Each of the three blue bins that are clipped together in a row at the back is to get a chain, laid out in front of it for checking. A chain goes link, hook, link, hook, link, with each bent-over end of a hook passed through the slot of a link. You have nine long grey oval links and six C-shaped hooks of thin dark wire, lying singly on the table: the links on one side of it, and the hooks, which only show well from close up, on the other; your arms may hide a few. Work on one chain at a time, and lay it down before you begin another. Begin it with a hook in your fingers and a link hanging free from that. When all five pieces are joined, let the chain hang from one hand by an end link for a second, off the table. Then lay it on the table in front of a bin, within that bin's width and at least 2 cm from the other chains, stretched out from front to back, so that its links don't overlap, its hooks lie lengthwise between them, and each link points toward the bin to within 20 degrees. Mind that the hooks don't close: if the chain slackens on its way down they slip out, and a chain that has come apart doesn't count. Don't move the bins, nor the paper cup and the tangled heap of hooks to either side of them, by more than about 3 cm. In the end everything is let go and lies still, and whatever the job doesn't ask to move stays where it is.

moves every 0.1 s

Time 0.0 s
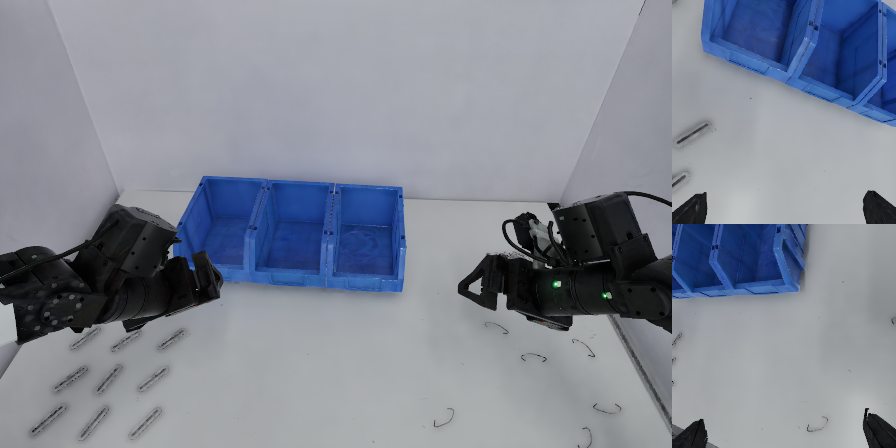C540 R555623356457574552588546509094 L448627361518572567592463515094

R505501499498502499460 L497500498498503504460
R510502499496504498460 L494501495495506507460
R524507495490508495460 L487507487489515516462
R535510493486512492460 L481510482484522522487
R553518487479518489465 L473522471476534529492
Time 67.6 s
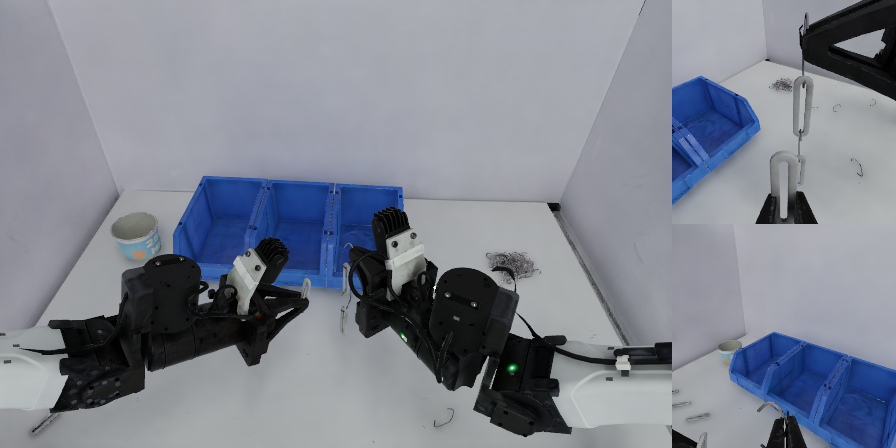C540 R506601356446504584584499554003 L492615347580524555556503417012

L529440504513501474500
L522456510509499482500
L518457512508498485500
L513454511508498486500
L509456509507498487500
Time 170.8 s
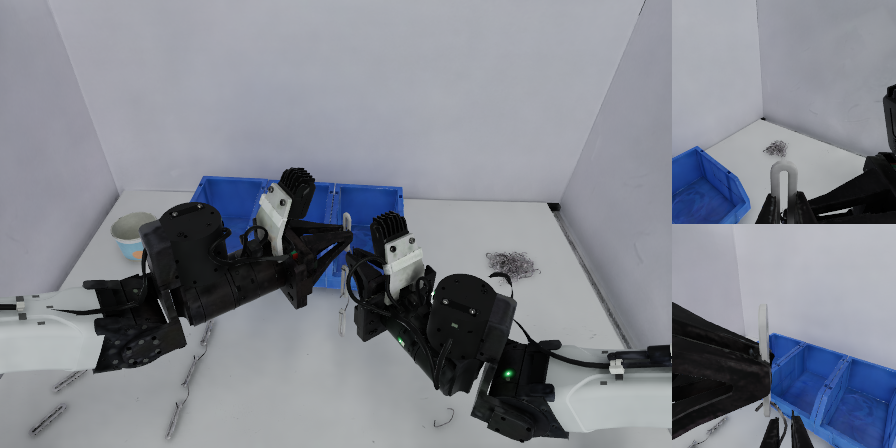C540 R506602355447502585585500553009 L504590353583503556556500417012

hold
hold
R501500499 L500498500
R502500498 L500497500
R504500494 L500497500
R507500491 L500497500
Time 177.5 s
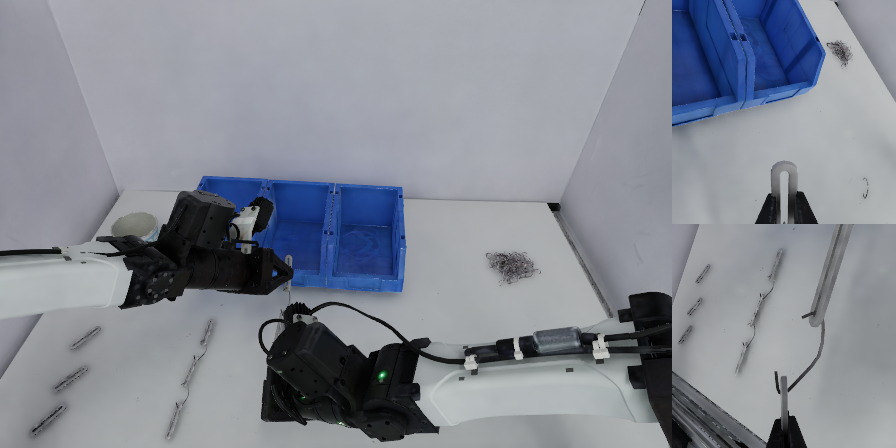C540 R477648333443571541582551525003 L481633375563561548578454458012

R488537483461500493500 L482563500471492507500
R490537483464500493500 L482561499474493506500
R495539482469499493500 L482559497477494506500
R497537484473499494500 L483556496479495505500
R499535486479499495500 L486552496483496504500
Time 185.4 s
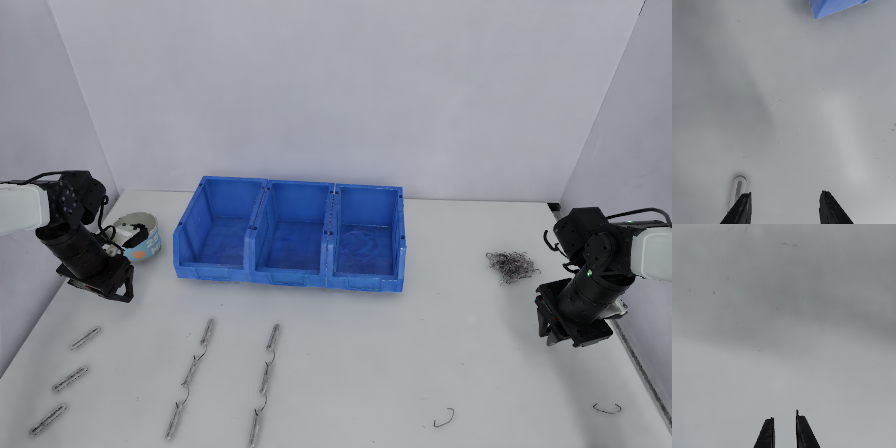C540 R591656360493599511526512404014 L401657381508598516591500459042

R568521441485527495500 L438531466480525514500
R553523447487523496500 L460530471483520509500
R541525452489519497500 L475528477487516505500
R526523463491513497500 L487523483490511502500
R516521472494509498500 L495520485492508501500
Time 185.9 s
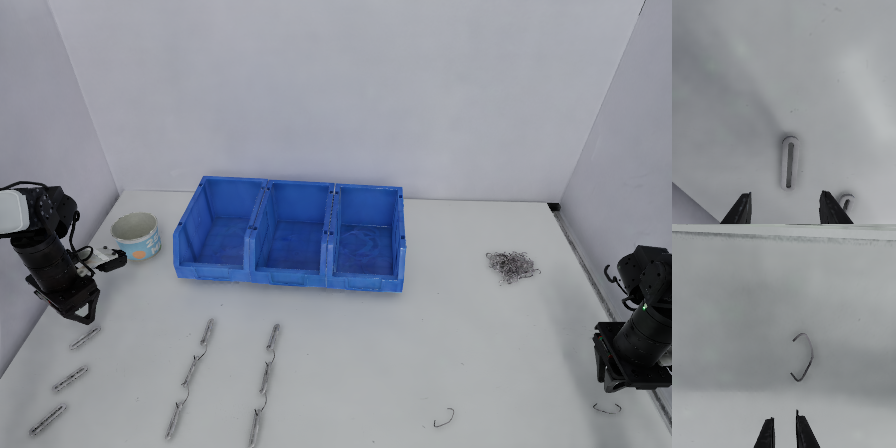C540 R609664346497600499502499400014 L388663376499600504583503444042

R509515483497505498500 L498517486493505500500
R506513487497504498500 L499516487493503500500
R505510488497503498500 L499515486493502499500
R504508487497503498500 L500515486493502499500
R503508485496503499500 L500515486493501499500
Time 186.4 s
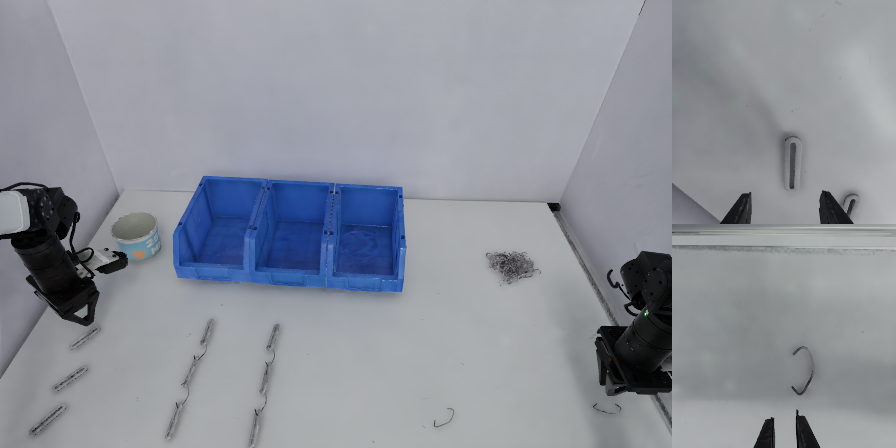C540 R610666346498600501500501400014 L387664376499600503581503441042

R503508484495503499500 L500515486493501499500
R503507484495503499500 L500514486494501499500
R503507485495503499500 L500510489495501499500
R502506486495503499500 L500503494
R502503491497502499500
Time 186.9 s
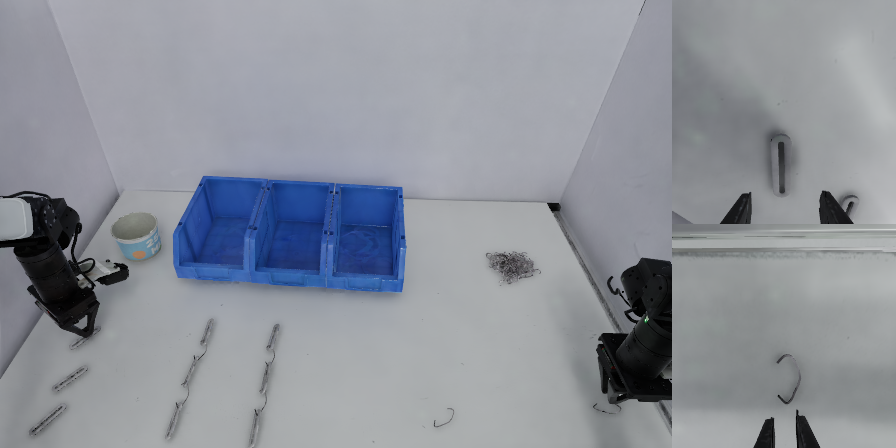C540 R611668344498600499498499400014 L387668372499600498580499440042

R501501495
R500500497
R500499498
hold
hold
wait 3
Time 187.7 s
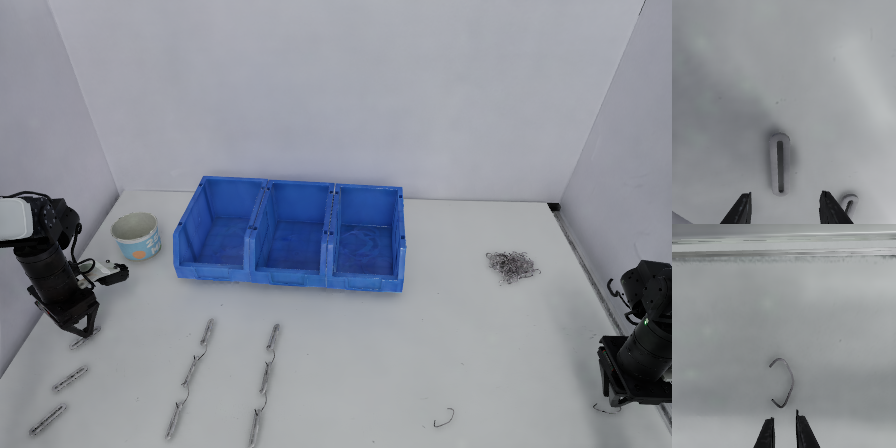C540 R611668343499600497497497400014 L387668372500600497580499440042

L500498502
L500499502
L500499502
L500498502
L500499502
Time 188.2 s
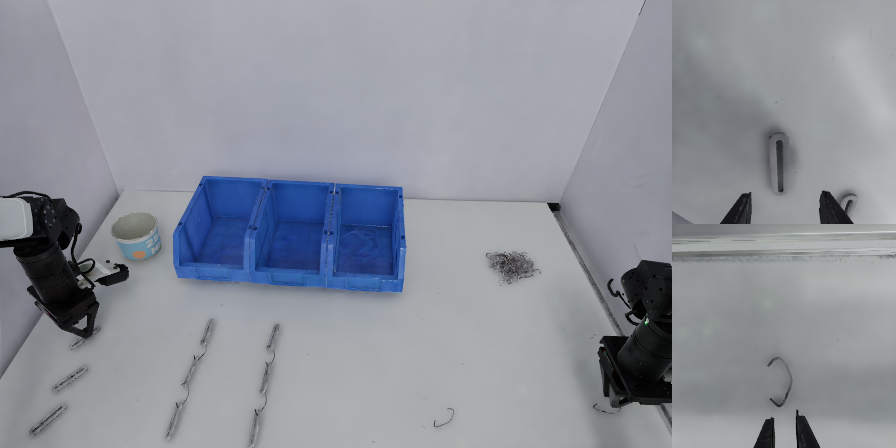C540 R611668343499600497497497400014 L387668372500600497580499440042

L500499502
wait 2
R501502500 L500503501
R502504500 L500506501
R504510499 L499514501
R505515497500501500500 L499521500500499500500
R506519498 L499524499
R505520500 L499526496
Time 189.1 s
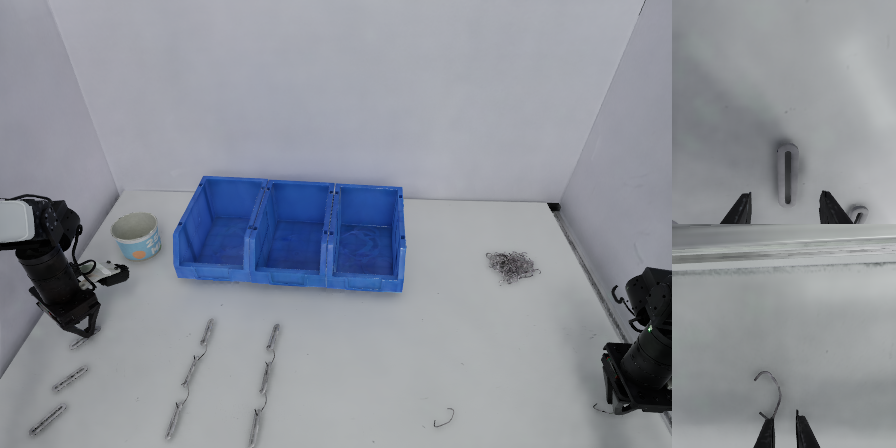C540 R613670340499600496495496400014 L387670373499600498580500441042

R504517503 L500521495
R502514504 L500517496
R502510504 L501513496
R501509503 L501512495
R501508502 L501511493
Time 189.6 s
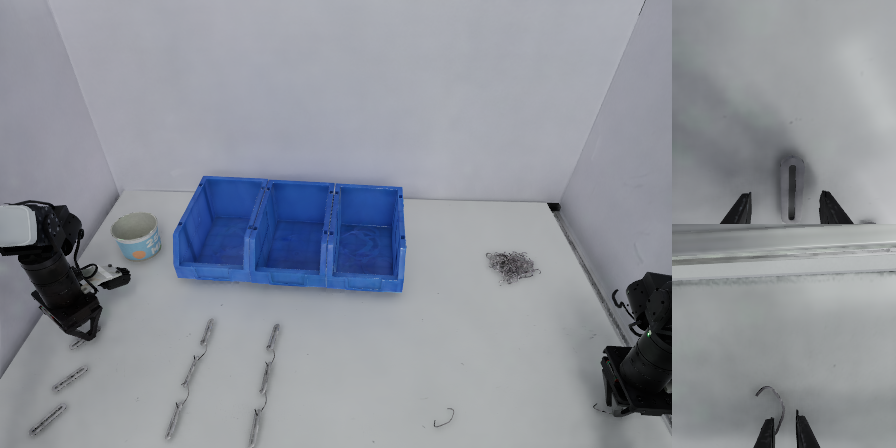C540 R613672341499600498495498400014 L386672374499600499581500441042

R500508501 L501511493
R500508501 L501511492
R500507500 L501511492
R500504501 L501510493
L501506497
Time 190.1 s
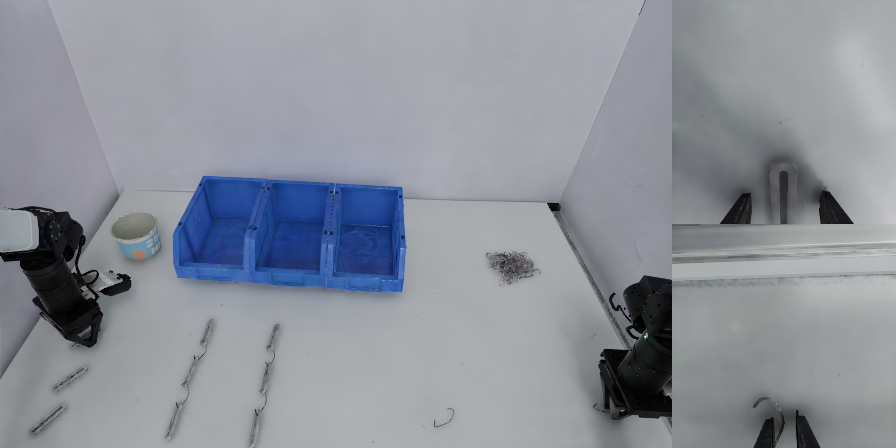C540 R613674341499600497496497400014 L387675372500600497581499441042

hold
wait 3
R500501500
R500503501
R500505501
R500505501
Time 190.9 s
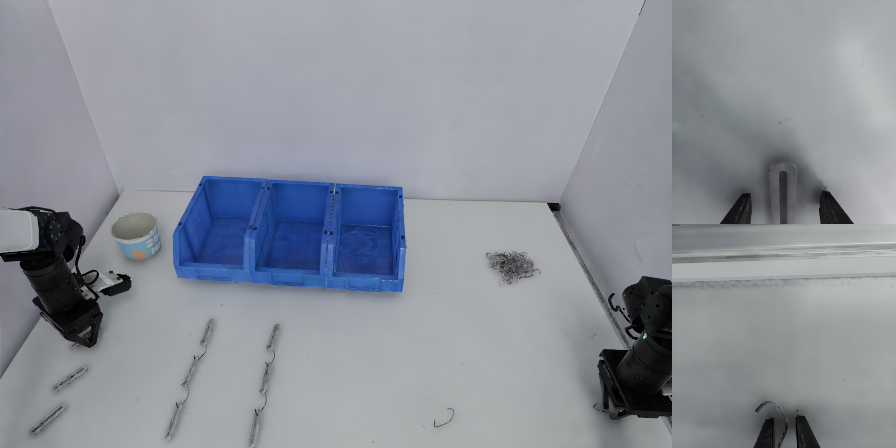C540 R613675341499600497496497400014 L387675372500600497581499441042

R500504501
R500503500
R500503500
R500503500
R500503500500500500492
R500503500500500500492
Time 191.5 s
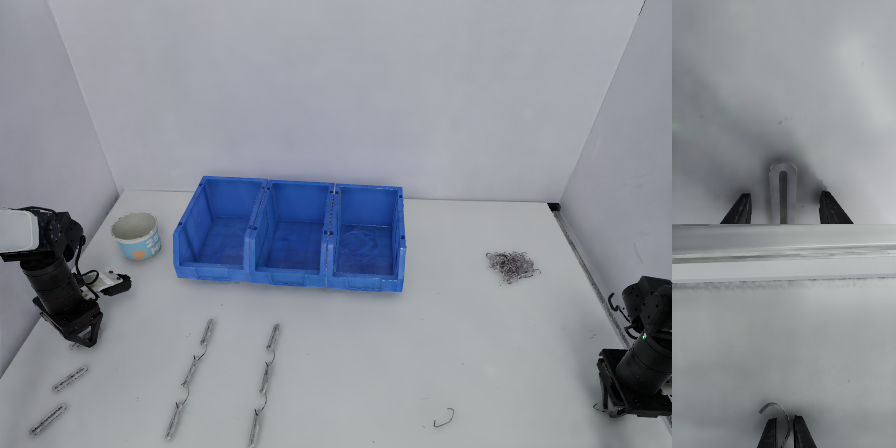C540 R614675342499600498496498400008 L387675372500600497581499441042

R500503499500500500495
R499503497
R499503496
R499503496
R499503496
R499503496
R499503496
R499503496
R499503496
R499503496
R499503496
R499503496
R499500496 L500501500500500500467
R499498496 L500501500500500500467
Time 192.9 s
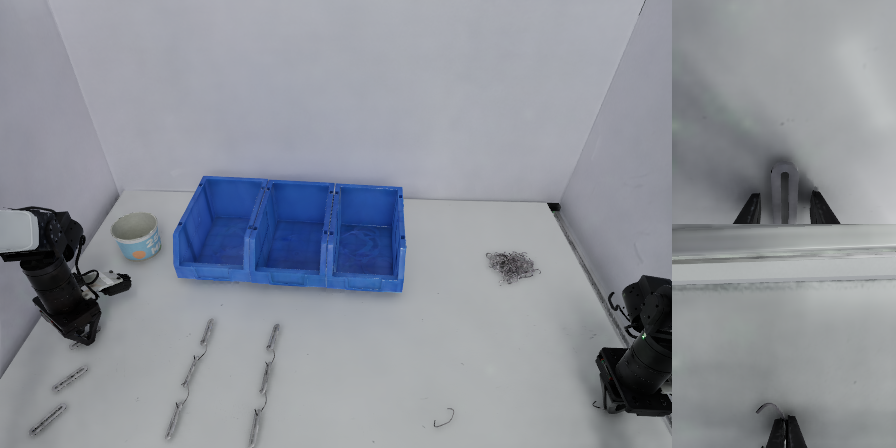C540 R614675342499600498496498400003 L387675372499600498581499441021

R496491501500496499500 L501501499500500500479
R494484506503492498500 L501501499
R485473520509481494500 L501501498
R477462534515472490500
R461452552524458484500 L501498498
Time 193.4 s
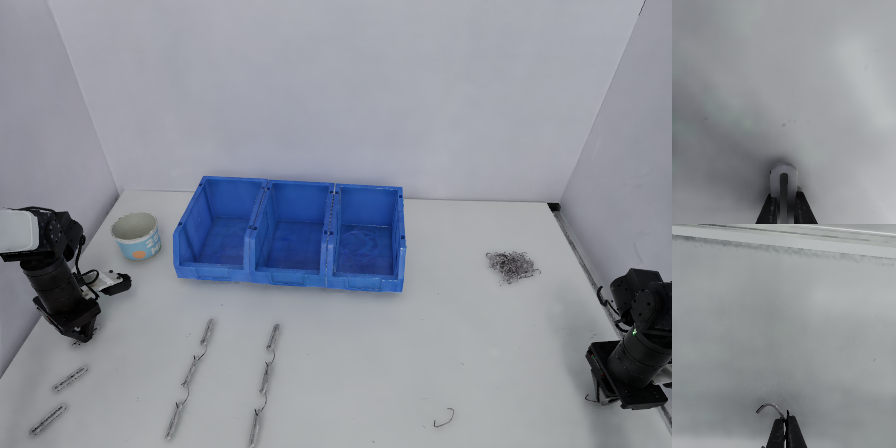C540 R609671346503600504514504401003 L387675373499600498581499441012

R451447565530450480500 L501496499
R437446569536444477500 L506489502502500500500
R428444572541442476500 L511482506504501500500
R417441566545443477500 L527473514511502500500
R409438558548445478500 L540463522517503500500
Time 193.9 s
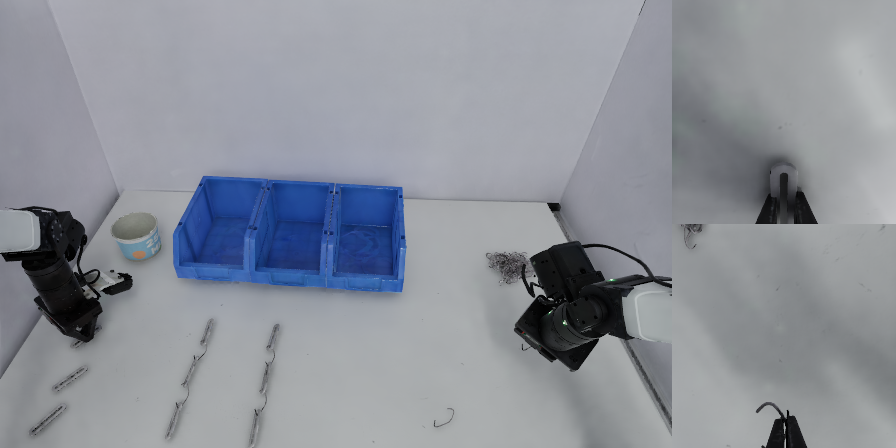C540 R582658365506589546578525442003 L389674373499600499581500441012

R403438539550449480500 L563455531527506498500
R400437524551453482500 L577449541534507496500
R399433506552458487500 L587450540539507491500
R399427495554461491500 L593451539541506488500
R404423479554466496500 L597451529541506482500
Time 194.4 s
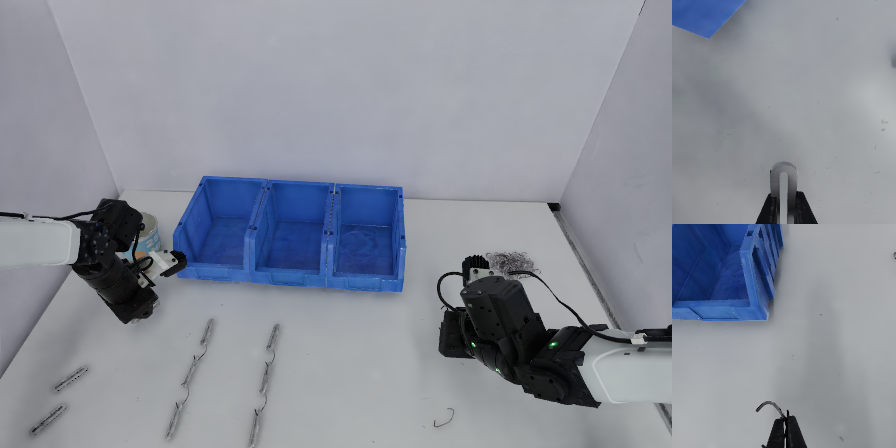C540 R544647365479558579598518513003 L418664380506595531572517433012

R409421466554470500500 L599448523542506478500
R420425461549476504500 L600443512541506472500
R429431460543480507500 L601438504540507468500
R443439472535486509500 L598433490538508463500
R452445480528491510500 L596429480536509459500
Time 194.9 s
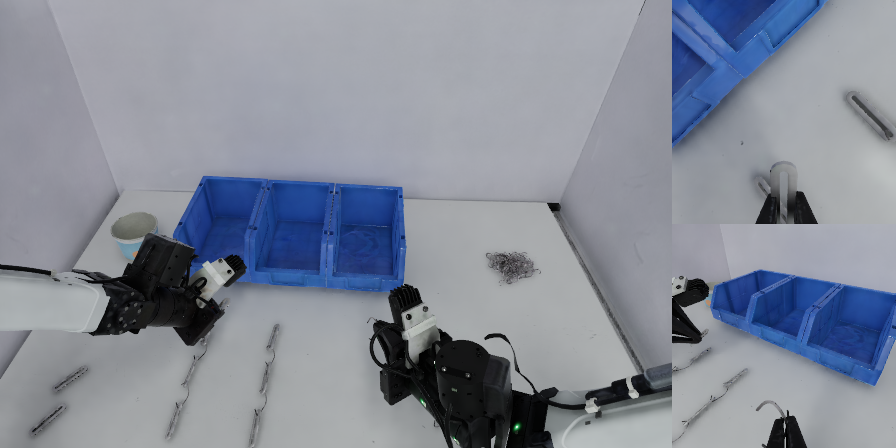C540 R515633350450520584586500551003 L453657374534574557568523430012

R461454495520495510500 L588426465533511455500
R465458505514498511500 L582421456530512451500
R470459509510499512500 L571419449526513449500
R476464508508499511500 L563416445523514448500
R484470505506499509500 L554418454520512452500
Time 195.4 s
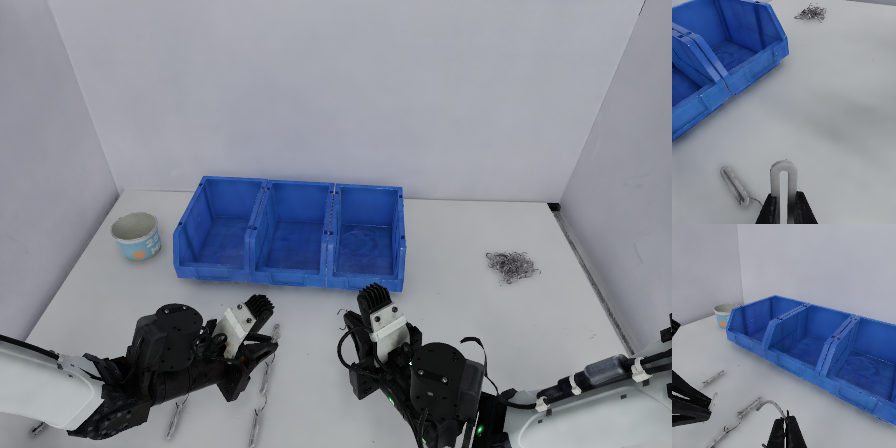C540 R505628351447510584585496553003 L477650354567544560562512423012

R487474503505499508500 L547422463517510456500
R490474500504498508500 L540434482513506465500
R490475499504498508500 L532447495510503472500
R491475499504498508500 L525455505508500479500
R491475499504498508500 L523456511507499483500
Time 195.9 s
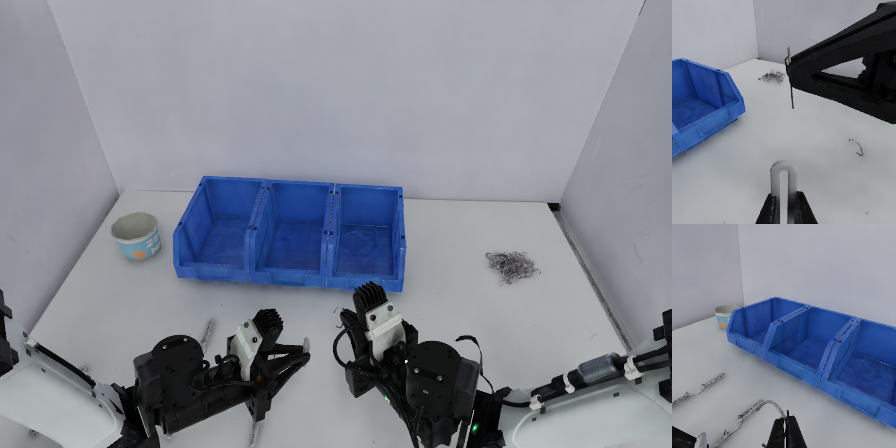C540 R504628351447509584584495553003 L491640344583517554554502416012

R491475499504498508500 L519456510507498485500
R491475499504498508500 L515460508507498487500
R492477499503498508500 L511466506506498489500
R495484498502499506500 L509470505505499490500
R497491498501499503500 L509469504505499490500
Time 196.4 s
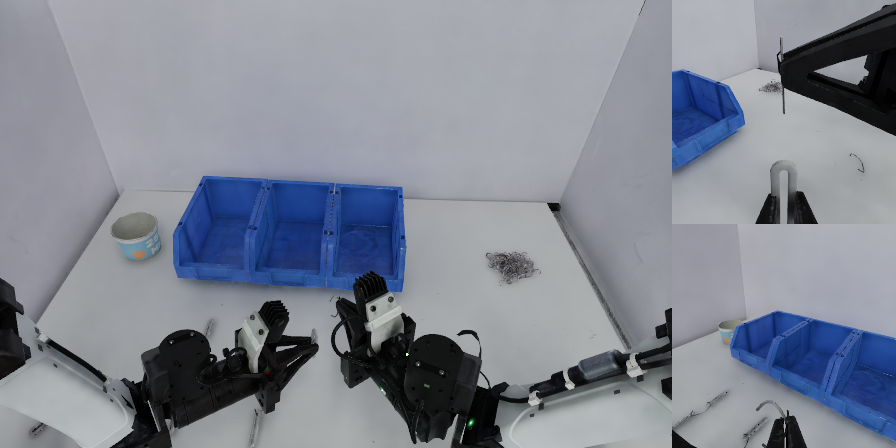C540 R502623352447504585585499553003 L494638345583513554555501416012

R499496498 L508468504505499490500
R499498498 L508468504506498490500
R500498499 L508468504506498490500
R500499499 L507471504505499491500
L504480502503499493500
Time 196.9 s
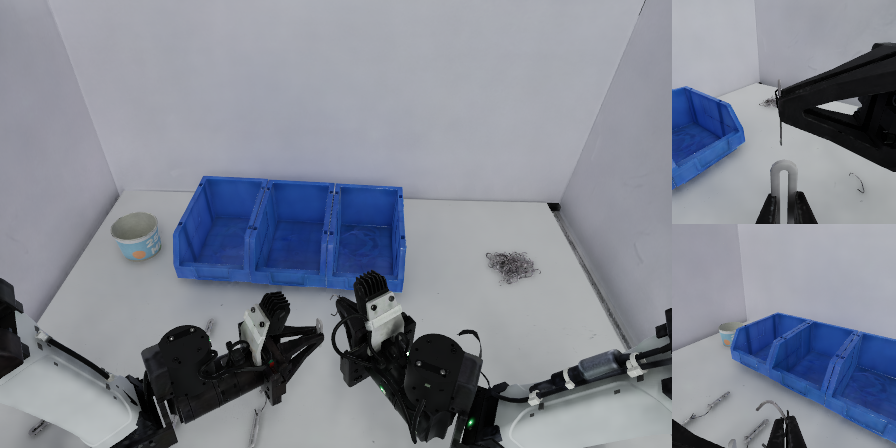C540 R502622352447503585585499553003 L496632346583505555555500417012

L501489501502499497500
L499496500
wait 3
L500498500
L501498500
L503498501
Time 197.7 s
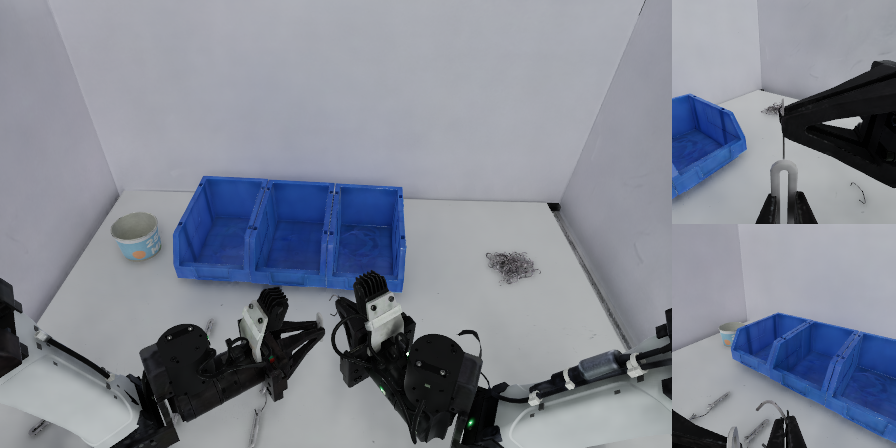C540 R502622352447503585585499553003 L496630347583503556556500417012

L505498503
L507499504
L508502504
L506506504
L505510503498501503500
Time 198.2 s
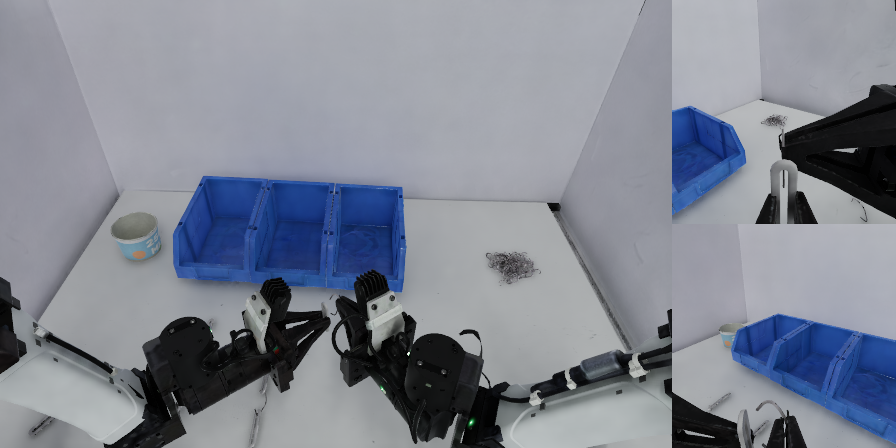C540 R502622352447503585585499553003 L498625348583498556556500417012

L504514502497501504500
L503516502497500505500
L502517502497500505500
L502517502497500505500
L502517501497500505500
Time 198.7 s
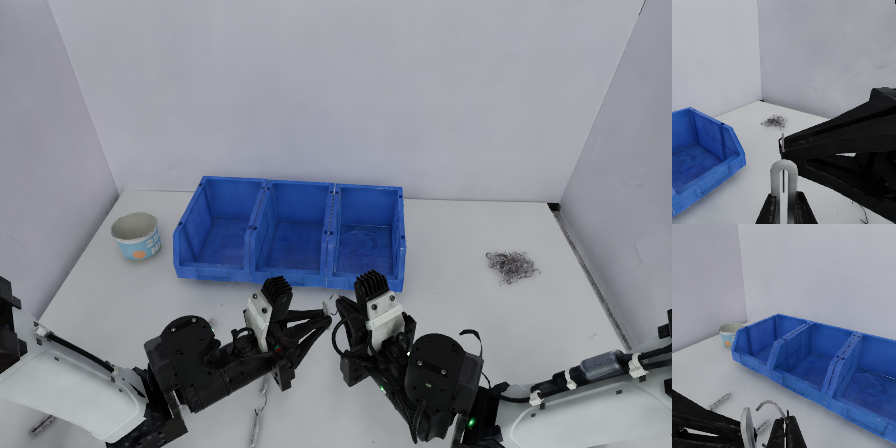C540 R502622352447503585585499553003 L498625348583498556556500417012

L502516501497500505500
L501511501498500503500
L500505500
L500500500
hold
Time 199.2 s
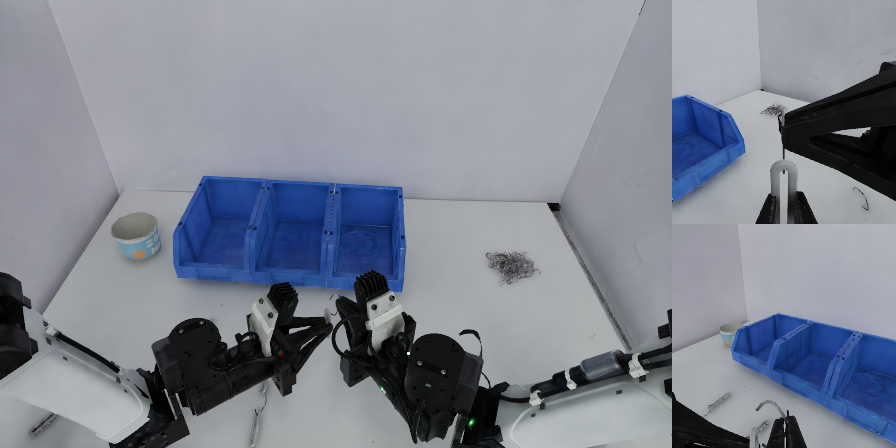C540 R502622352447503585585499553003 L498630348583503556556500417012

L500498500
L500498500
L500498500
L500498500
L500498500
L500498500
L500498500
L500498500
L500498500
hold
hold
L500498500
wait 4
L501498501
L502498502
L503498502
L503500502
L502502502
L501504501
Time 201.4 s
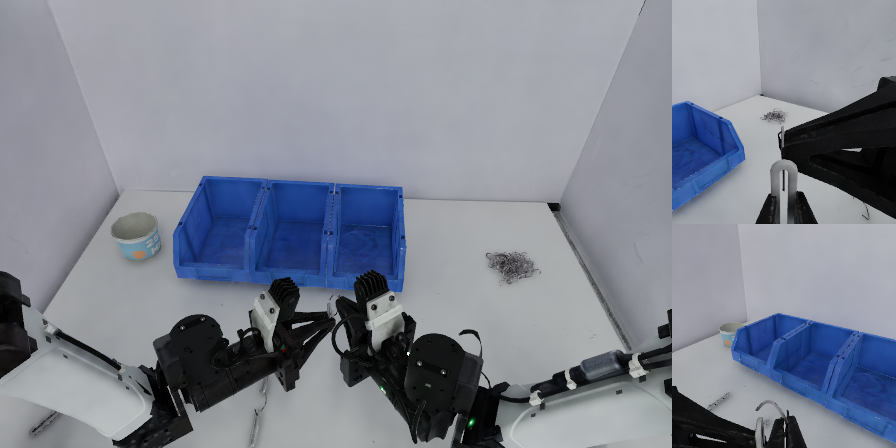C540 R502622352447503585585499553003 L499627349583501556556500417012

L500506501
L500507501
L500507501
L500506501
L500504500
L499502500
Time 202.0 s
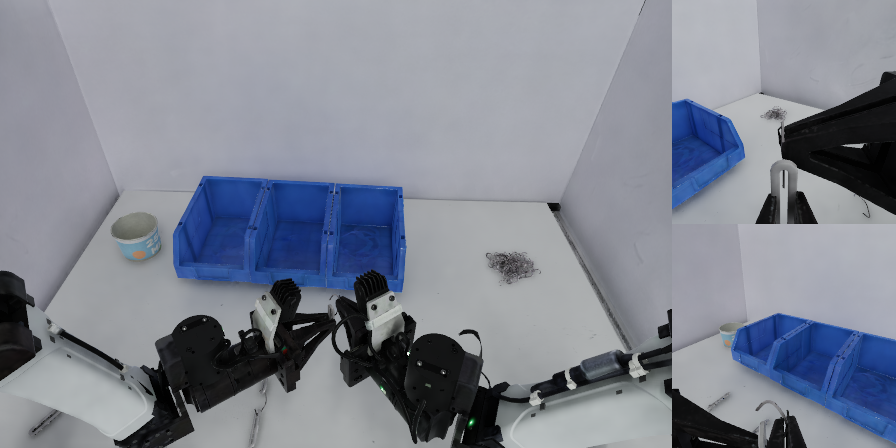C540 R502622352447503585585499553003 L500628349583502556556500417012

L499502500
hold
L500502500
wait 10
L500501500
hold
L501503501
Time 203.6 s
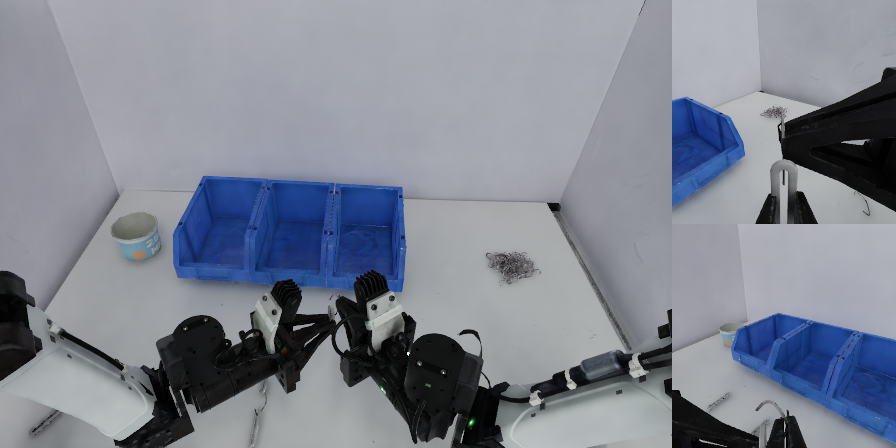C540 R502622352447503585585499553003 L500629349583503556556500417012

L502504502
L503504502
L503501502
L503499501
L502499501
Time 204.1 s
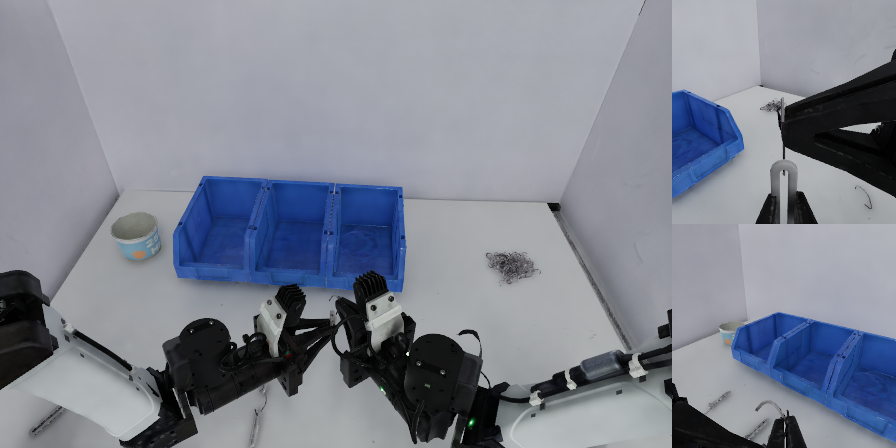C540 R502622352446504584584499554003 L500632350583505556556500417012

L502499501
L501498501
L501498501
L500497500
L500497500
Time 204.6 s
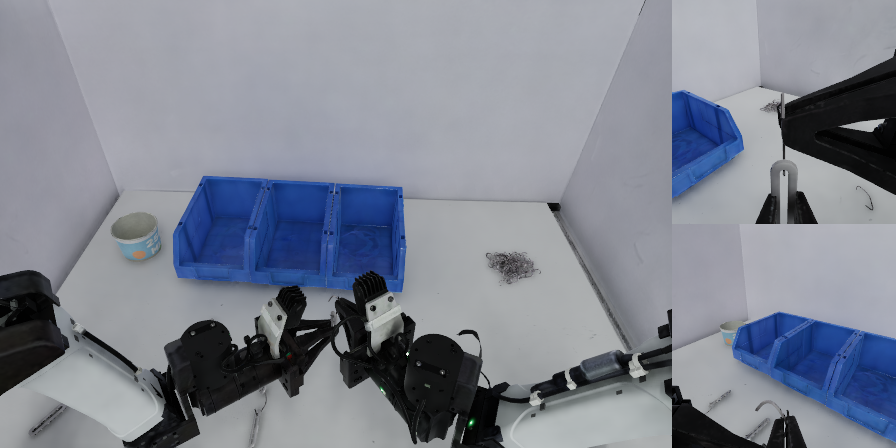C540 R502622352446504584584499554003 L501633350583504556556500417012

L500497500
L500497500
L500497500
L500497500
L500497500
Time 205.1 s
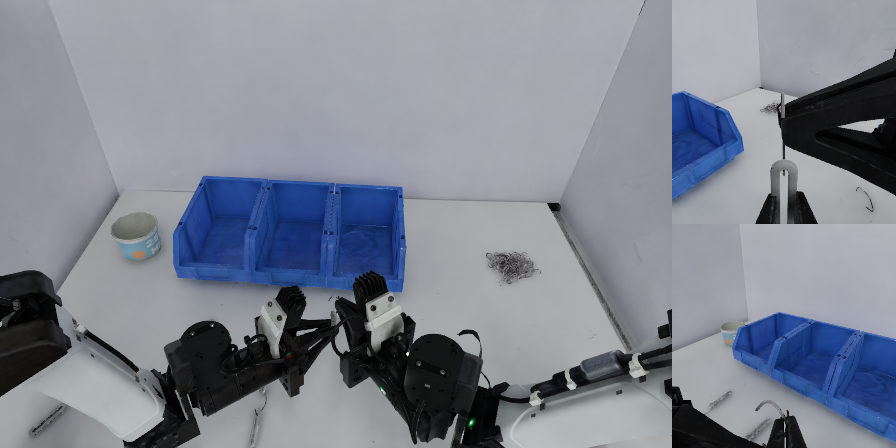C540 R502622352446503584584499554003 L501633350583504556556500417012

L500497500
L500498500
hold
hold
L500499500500500500512
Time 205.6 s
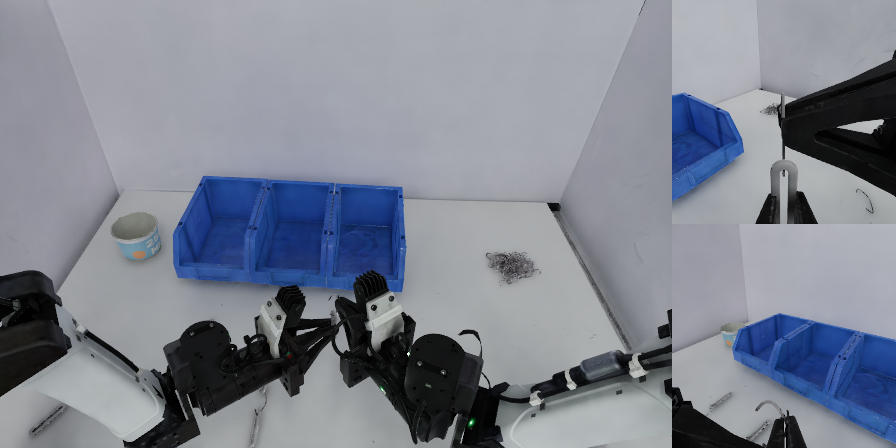C540 R502622352446503584584499554003 L501632350583503556556500417013

L500499500500500500512
L500499500500500500510
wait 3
L498499499
L495499497
L488500494
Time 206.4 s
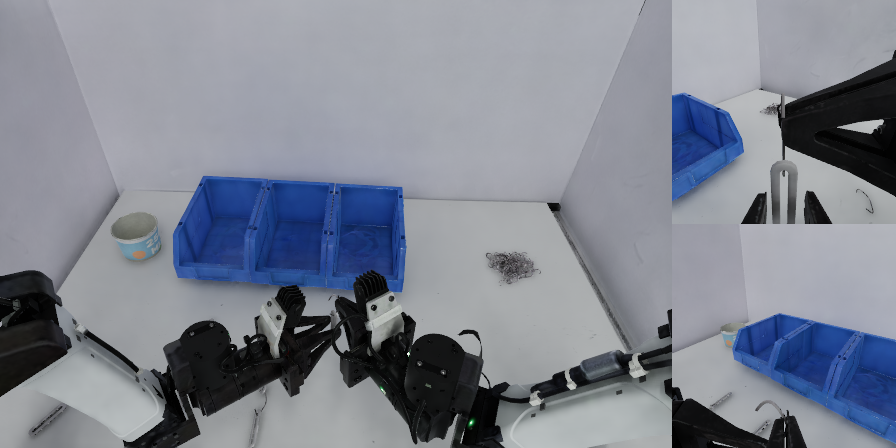C540 R502622352446503584584499554003 L501632350583503556556500417024

L482500491500500501500
L469500497499497505518
L462497504499494509518
L451499522498490516512
L442509535495486525500
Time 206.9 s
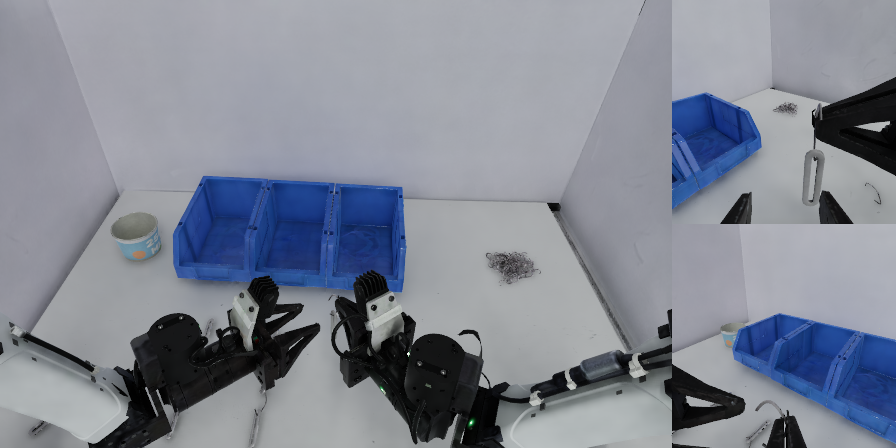C540 R502622352446503584584499554003 L489627352578505562562502422042

L432525546490483535500
L426538549484483542500
L421544544479484545500
L415547535475485545500
L407553516471488543500
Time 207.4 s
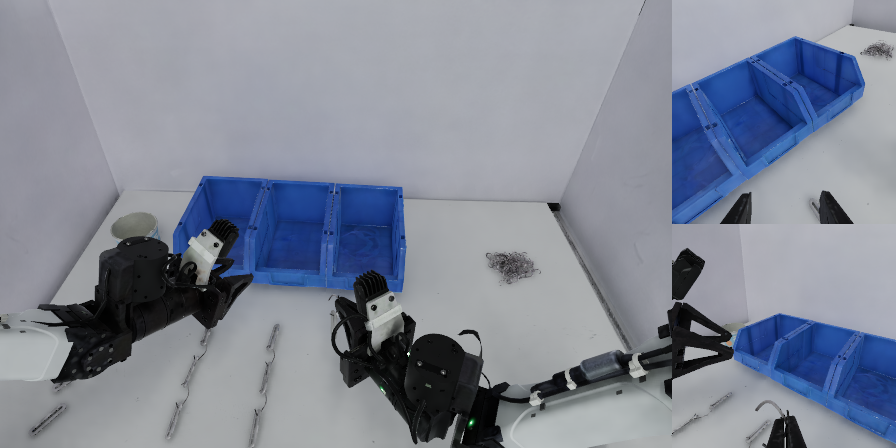C540 R502622352446503584584499554003 L460630374549540577578520440042

L403554502467489540500
L400551485465491536500
L402545474463492532500
L406541457461494527500
L410539446460495523500
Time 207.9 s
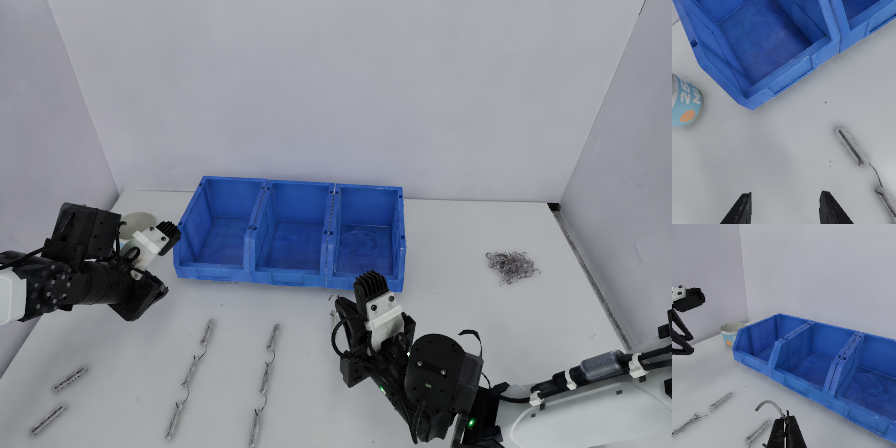C540 R502622352446503584584499554003 L422643375513578562580528448042

L418540432458496517500
L425540422457497513500
L437539415458498507500
L448539413459498503500
L463540419463499500500
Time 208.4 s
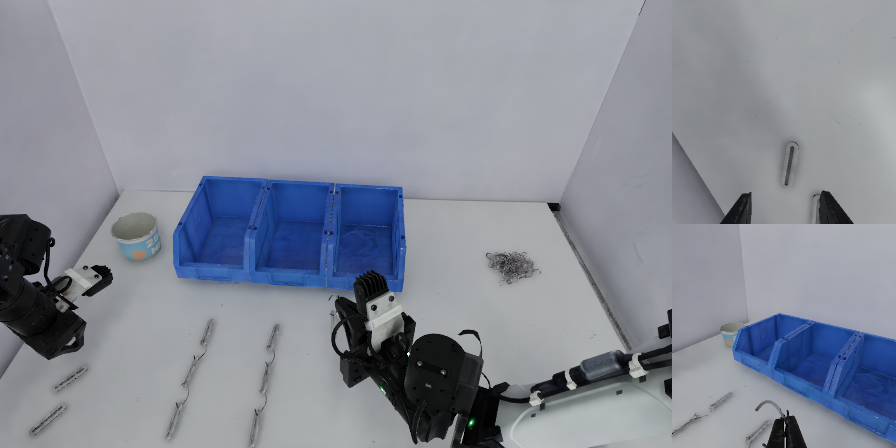C540 R502622352446503584584499554003 L393654354495596526584518450042

L475544423466501497500
L489543435472503496500
L496536448478503496500
L503526464484504496500
L504519473488503496500
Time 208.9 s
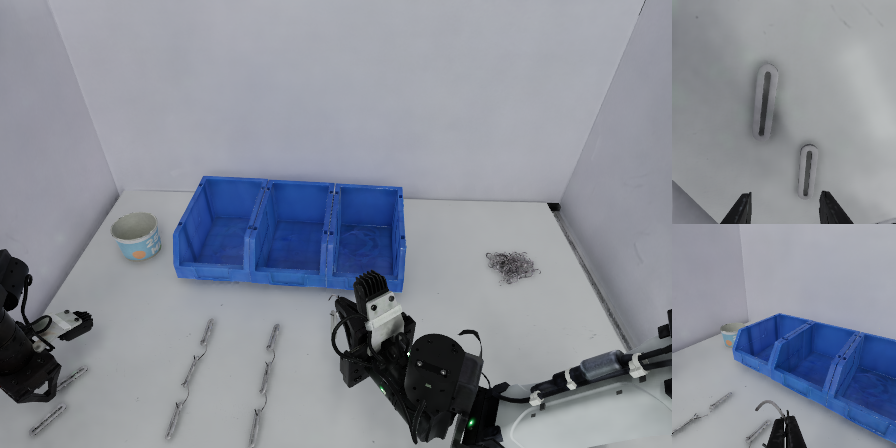C540 R502622352446503584584499554003 L387664340497600506585506448042

L504515478491502497500
L504511480492502497500
L505509480492502497500
L505508481492502497500
L505508481492501497500
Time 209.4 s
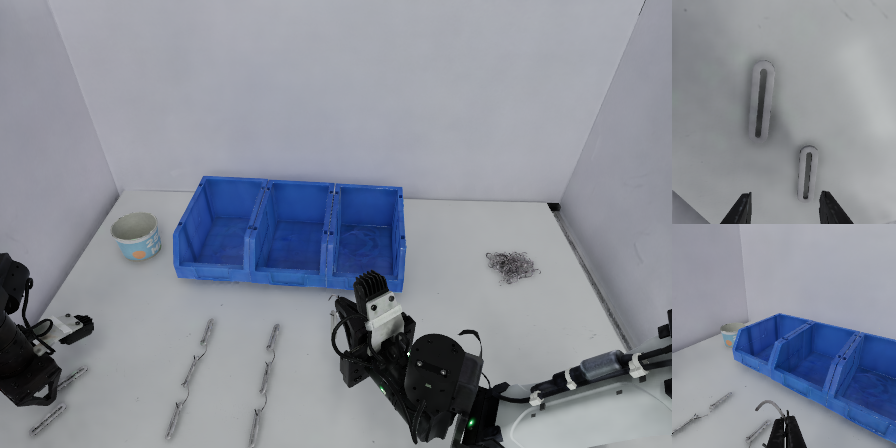C540 R502622352446503584584499554003 L387666340497600505585505447042

L505508481492501497500
L505508481492501497500
L504506484494501497500
L504503489496501498500
L503500494
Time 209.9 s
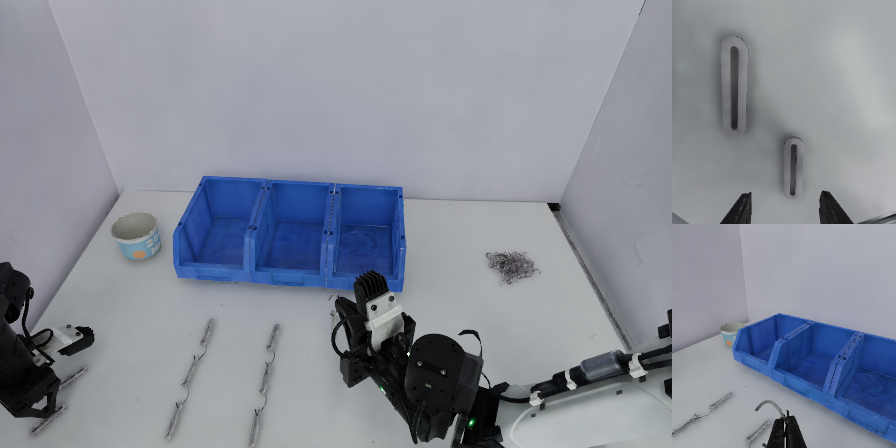C540 R502622352446503584584499554003 L388668335499600499584500446042

L502499498
hold
hold
L500499502
L500499502
L500499502
L500499502
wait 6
L500502500
L500506499
L501514498
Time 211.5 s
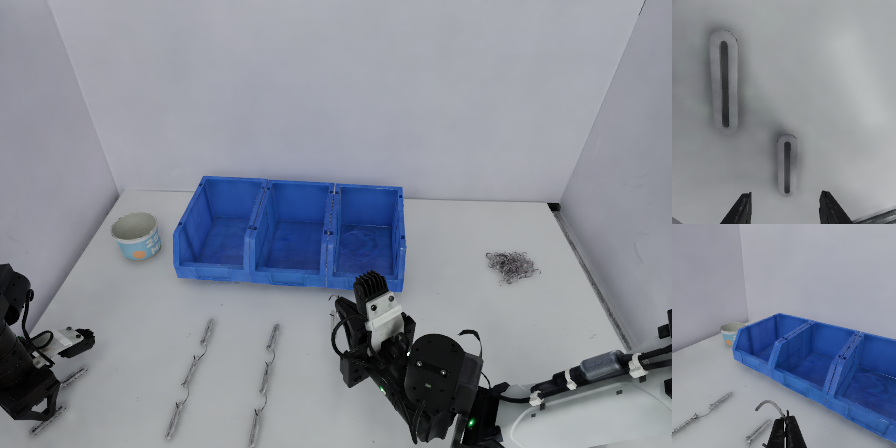C540 R502622352446503584584499554003 L388668334500600498584499446042

L501520497
L501521499
L500520501
L499515503
L499511504
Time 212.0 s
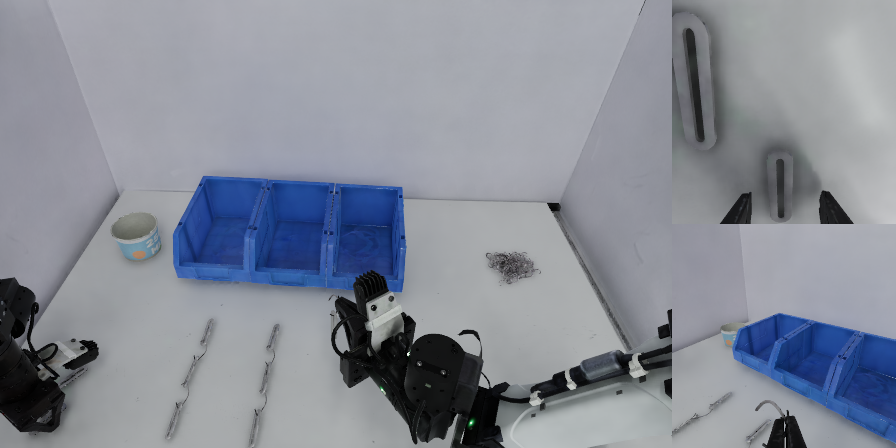C540 R502622352446503584584499554003 L389673333500600498584499446042

L499508503
L499507502
L500506500
L500506499
L500506498
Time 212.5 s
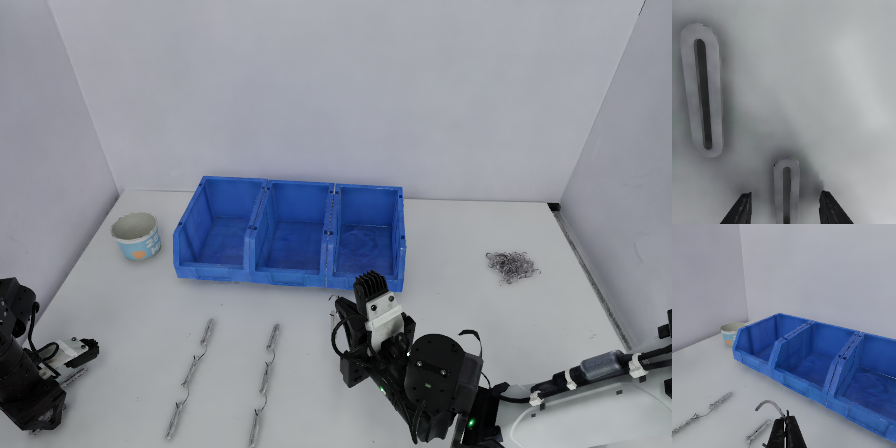C540 R502622352446503584584499554003 L388674334499600499584500446042

L500506498
L500505498
L500503500
hold
L500501500499499500468
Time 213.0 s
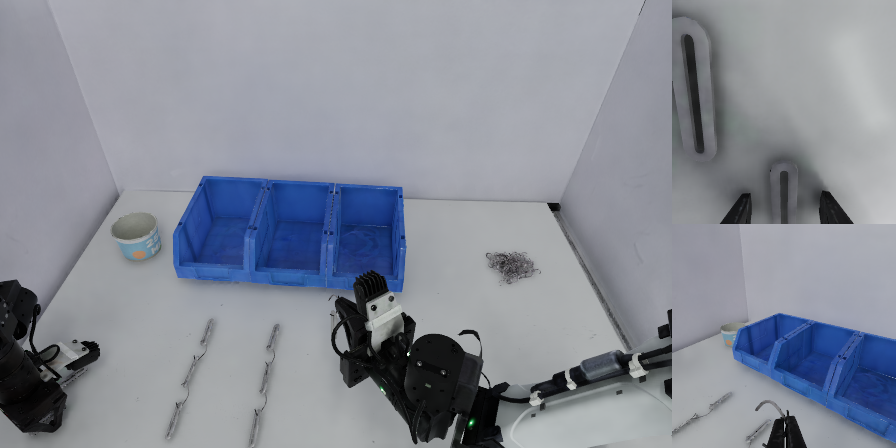C540 R502622352446503584584499554003 L388675334499600499584500446037

L500501500499499500468
L500501499499499500478
L500501498
L501501498
L501501498
L500501498
L501501498
L500498498
L500496498
L504488504501501500500
L507481511504502500500
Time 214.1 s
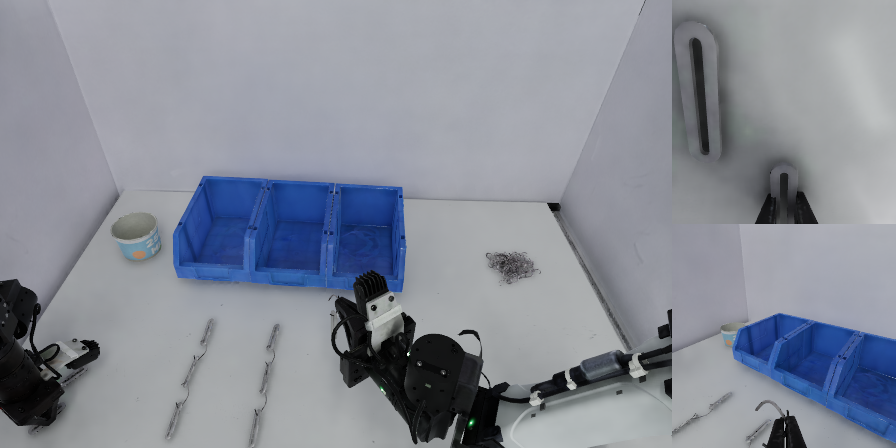C540 R502622352446503584584499554003 L389675334499600499584500446012

L518469526512504500500
L527458542520505500500
L545449560531507498500
L558446569537507496500
L574446570541508490500
